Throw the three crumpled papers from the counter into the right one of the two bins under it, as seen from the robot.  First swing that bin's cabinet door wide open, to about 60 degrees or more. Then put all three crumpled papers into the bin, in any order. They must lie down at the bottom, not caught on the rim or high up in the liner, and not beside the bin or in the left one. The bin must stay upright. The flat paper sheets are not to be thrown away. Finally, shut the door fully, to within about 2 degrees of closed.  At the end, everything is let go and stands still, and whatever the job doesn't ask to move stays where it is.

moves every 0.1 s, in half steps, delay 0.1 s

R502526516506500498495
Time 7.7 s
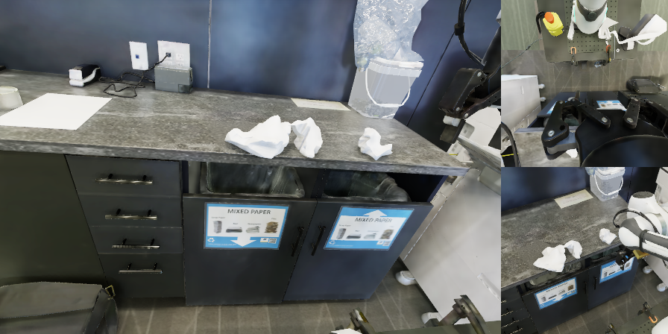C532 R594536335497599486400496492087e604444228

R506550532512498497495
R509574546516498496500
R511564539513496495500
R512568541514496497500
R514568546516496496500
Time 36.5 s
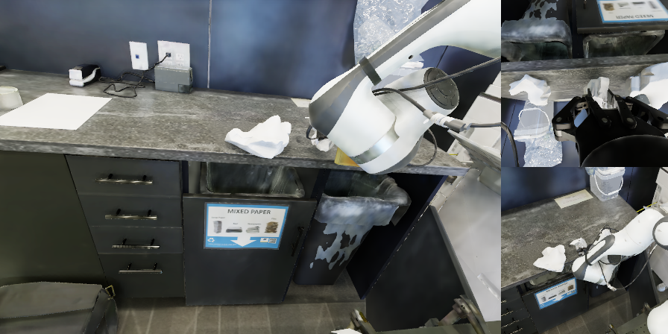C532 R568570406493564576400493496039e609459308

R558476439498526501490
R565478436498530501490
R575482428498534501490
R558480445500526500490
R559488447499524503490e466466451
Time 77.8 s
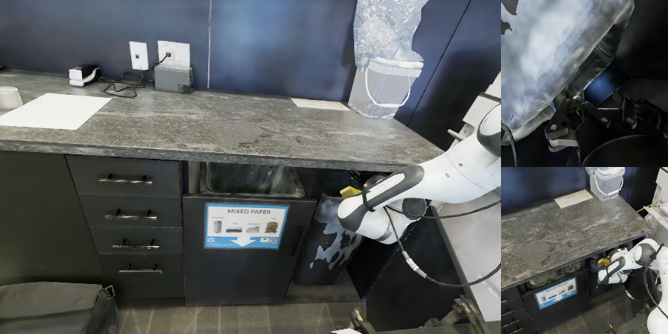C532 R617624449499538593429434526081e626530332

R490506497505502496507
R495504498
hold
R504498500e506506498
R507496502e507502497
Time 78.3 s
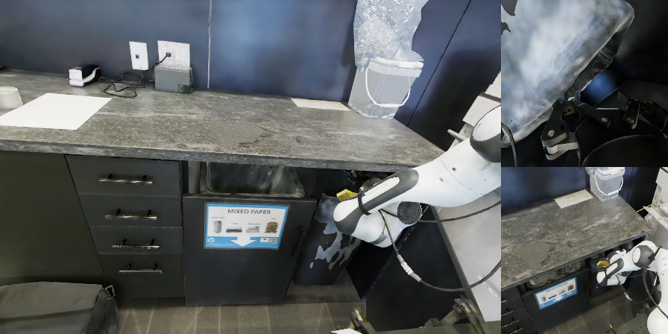C532 R615625448499536593428435524088e625533332

R504498500
R506500498
R507502495
R505502496
R500502496
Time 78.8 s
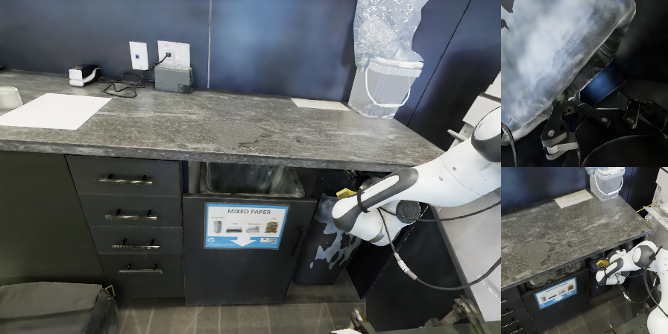C532 R616624449501535594428435525088e626533332

R497502497
R494502496
R494502496
R495502498
hold
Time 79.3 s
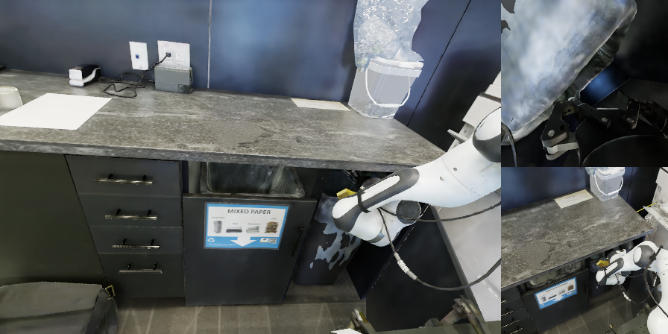C532 R616625448501536593428435525088e626533332

hold
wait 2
R517498476494494496493
R532498451488490492493
R549496427483486489495
R544492438484488491500
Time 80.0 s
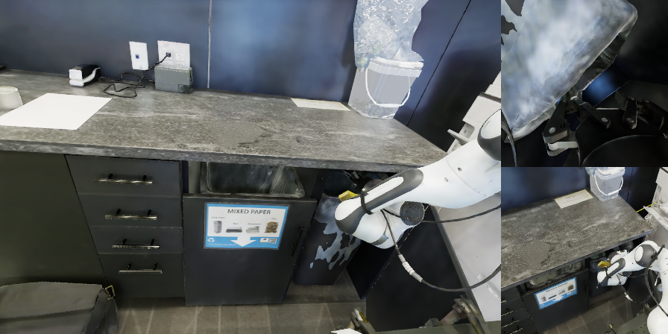C532 R618626444499538592426437525081e629530331

R546488430482488492493
R544486425479488491493e550412478
R544486416477488490493e550404474
R534488433479490491500
R538484432477492492491
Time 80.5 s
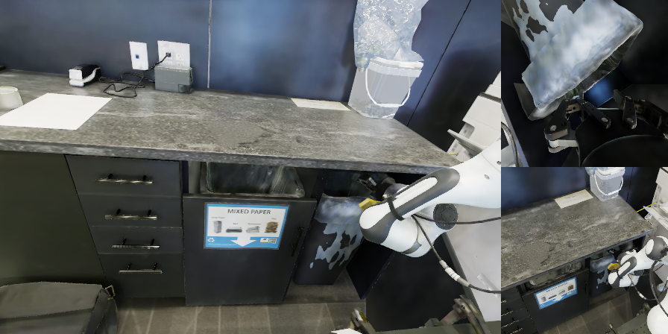C532 R629624431496547588421444526072e639518327

R540480426477492490491
R546476420474492489494
R537478436479494491500e521416472
R542472432479496491492e522412468
R547470428477496490492
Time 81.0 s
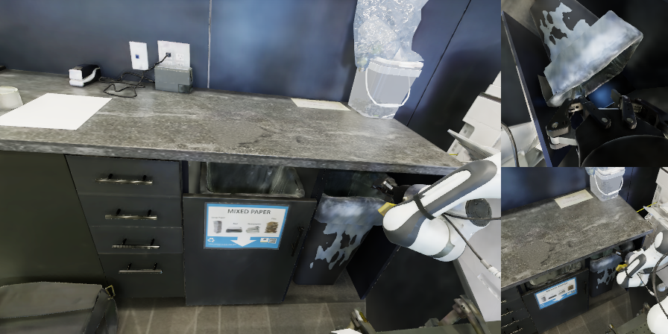C532 R635621421497555583418451529063e644507323

R550466420477498490494
R541470439480498493500
R544466436479500491492
R548464432477500492492
R556460424477500490494
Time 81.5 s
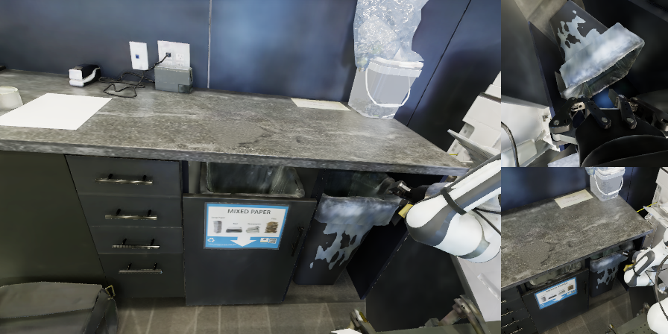C532 R643616409499565576415459534048e646493317

R547466439480500493500
R550464435479500491491
R552464430477500492491
R558460424475502491493
R548464441482502492500
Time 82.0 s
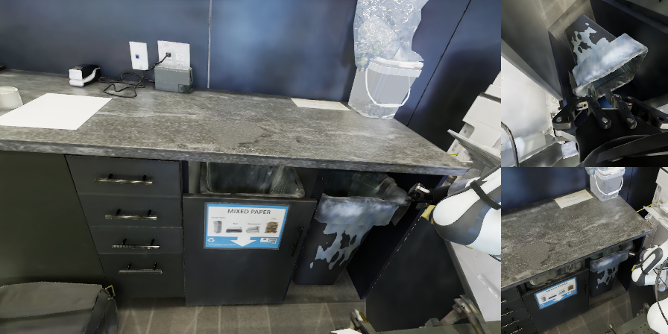C532 R650613399502572569414466537039e646482311

R550464435479502491491
R552470430477500490491
R559470421474498489491
R551472439481500490500
R554476436479498491490
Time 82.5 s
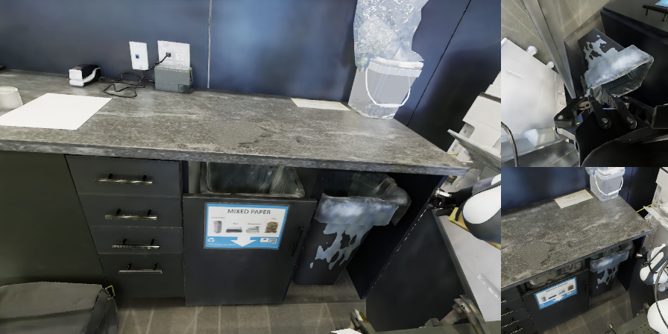C532 R658609387505580560412476540030e644472304

R557486431477498490490
R562490422472496489492
R552488441479498491500
R552496441479496491492
R552508436477492490491
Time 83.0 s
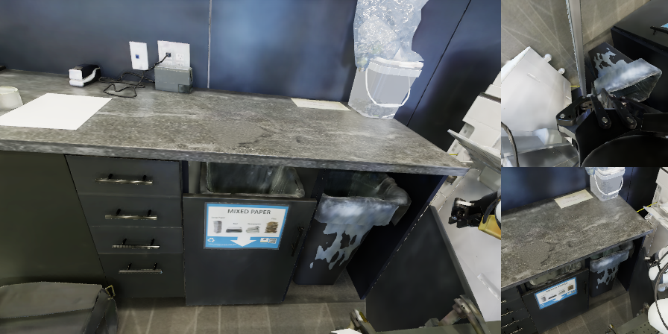C532 R666610374507588547409486539015e644466297

R558520428472490489492
R550512446479494491500
R549518451479492491492
R549528449477490492493
R553536445476490492495
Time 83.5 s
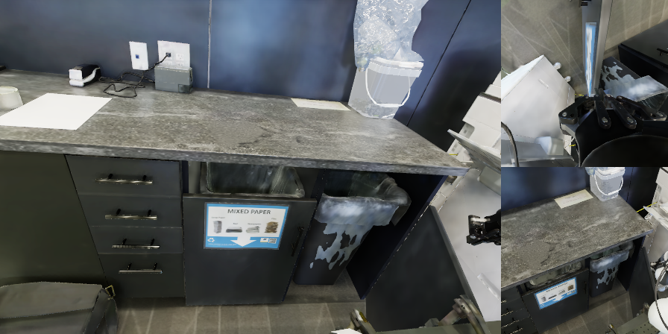C532 R671616363507593535406494534003e646465294

R557552454478490494500
R555568465483492494500
R548574479488494496500
R527586498492496497490
R510594515496498495497
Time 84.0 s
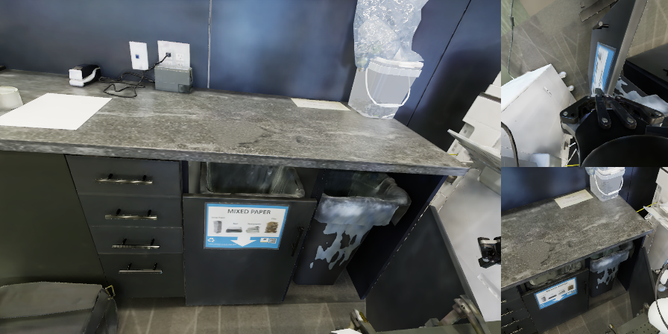C532 R675628352506597523404499529002e648470298

R505580528
R483558543504500494500
R464538551507500495500
R471520548507502495500
R462508551506502493500
